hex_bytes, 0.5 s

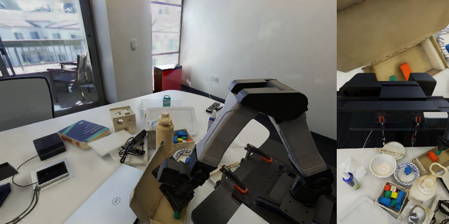R 51 583 358, -30 91 29, 69 -1 73, 27. Camera 637, 1 47 88, 100 -3 0

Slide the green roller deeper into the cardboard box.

800800800800800800B24
